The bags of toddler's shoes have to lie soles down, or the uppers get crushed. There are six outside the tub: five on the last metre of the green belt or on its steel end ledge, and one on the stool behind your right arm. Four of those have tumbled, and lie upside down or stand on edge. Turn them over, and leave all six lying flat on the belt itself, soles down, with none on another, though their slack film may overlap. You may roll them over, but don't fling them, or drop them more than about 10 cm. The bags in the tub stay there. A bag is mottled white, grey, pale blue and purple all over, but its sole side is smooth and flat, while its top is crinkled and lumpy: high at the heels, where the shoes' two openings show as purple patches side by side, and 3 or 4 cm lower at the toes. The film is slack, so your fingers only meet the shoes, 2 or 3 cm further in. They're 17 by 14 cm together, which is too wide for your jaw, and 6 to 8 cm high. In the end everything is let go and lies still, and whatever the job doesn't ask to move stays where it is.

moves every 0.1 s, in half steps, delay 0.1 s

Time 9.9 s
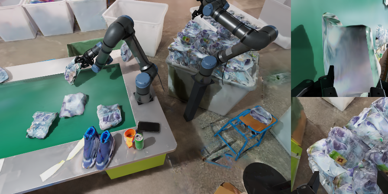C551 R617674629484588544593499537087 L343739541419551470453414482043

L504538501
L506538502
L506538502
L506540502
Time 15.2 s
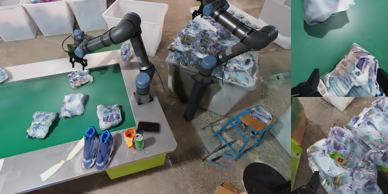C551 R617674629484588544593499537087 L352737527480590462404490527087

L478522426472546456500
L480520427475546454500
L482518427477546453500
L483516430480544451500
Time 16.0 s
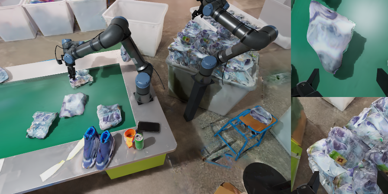C551 R617674629484588544593499537087 L346743502504582442444549566087

L491508448492530461500
L493508455493526463500
L492506461496522468500
L496506468496518474500
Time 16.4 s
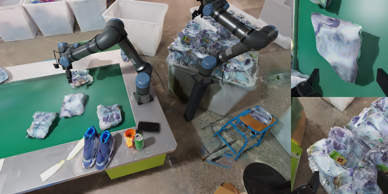C551 R617674629484588544593499537087 L344745492512577437471563572087

L496504476498514483500
L499504487499508489500
L498502493499504496500
hold
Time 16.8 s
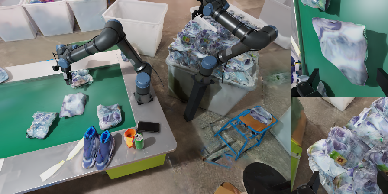C551 R617674629484588544593499537087 L344746489515575435483567573087

hold
hold
hold
L501512496496500499500
L502522492492500498500
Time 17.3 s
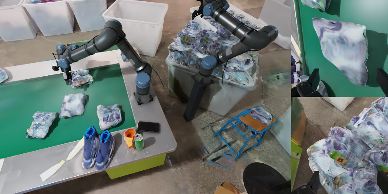C551 R617674629484588544593499537087 L343746488515574435483567572087

L503532490488500497500
L502532492488500497500
L502532492488500497500
L503532490488500497500
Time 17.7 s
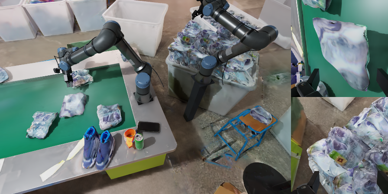C551 R617674629484588544593499537087 L344751486516570430485572568087

L503530490488500497500
L501530490488500497500
L502530492488500497500
L502532492488500497500
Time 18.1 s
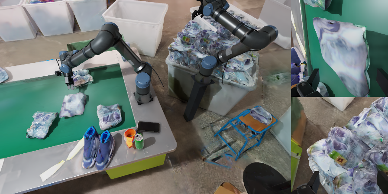C551 R617674629484588544593499537087 L344756484517564425486577562087

L500530492488500497500
L501530490488500497500
L501530490488500499500
L502528492488500499500
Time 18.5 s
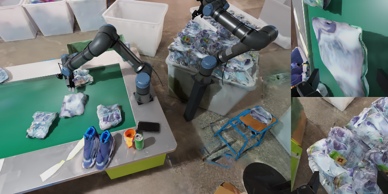C551 R617674629484588544593499537087 L344762482519558421487581557087

L503526488490500497500
L505524483490500497500
L504522478492500498500
L504524476492500498500
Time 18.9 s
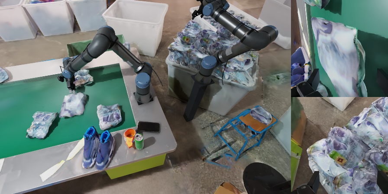C551 R617674629484588544593499537087 L344766480519553417488585551087

L503518482
L506510479
L507504475
L508502469
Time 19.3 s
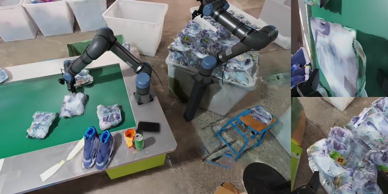C551 R617674629484588544593499537087 L345770476520550416489586549087

L505498472
L507498473
L506498470
L507498467
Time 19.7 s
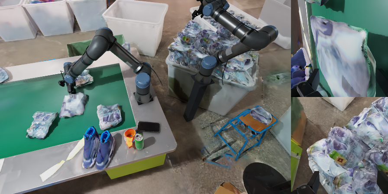C551 R617674629484588544593499537087 L347770471520550416489586549087

L506498470
L504496485499500502460
L501492496499500502460
L500488500499500502460
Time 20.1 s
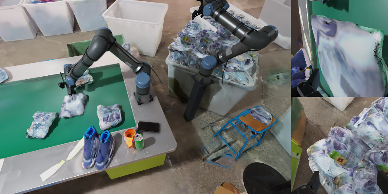C551 R617674629484588544593499537087 L348771467520550416489586549079

L500488500500500500460
L500484500500500500460
L499482502500500500460
L498474501499500502460
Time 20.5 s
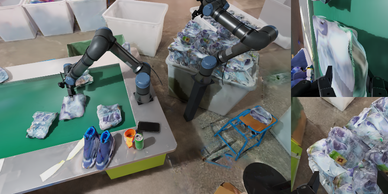C551 R617674629484588544593499537087 L348769467520550416489587549049

L498470501499500502460
L507448498498484501490
L516430494496468499490
L521416489494454498490
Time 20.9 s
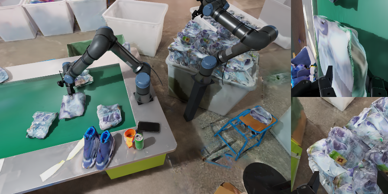C551 R617674629484588544593499537087 L349764466524549416487587548048

L523418490494454498490
L523422490494454498490
L525426490496456499490
L516452494498472499490
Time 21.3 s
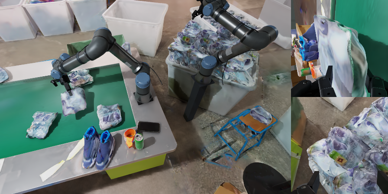C551 R617674629484588544593499537087 L353749464548546425476589539048

L507480498498488499490
hold
hold
hold
